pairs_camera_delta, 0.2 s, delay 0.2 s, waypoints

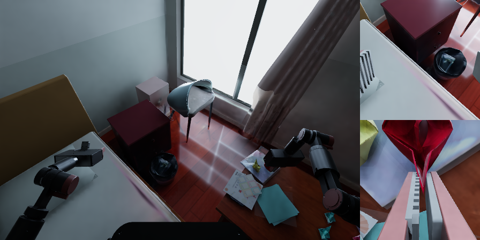R 480 254 886, -1 67 74, 100 1 1, 4. L -392 138 788, 1 -9 100, 100 -2 -1, 70. Base. Camera 881, 0 -69 -72

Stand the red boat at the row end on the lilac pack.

R: position x=-2 y=+5 z=+6 rotation rx=+0.0 ry=+0.2 rz=+0.4 grip=+1 | L: position x=+0 y=+0 z=+0 rotation rx=+0.0 ry=-0.1 rz=+0.1 | base forward=+0 left=+0 turn_left=+0.0
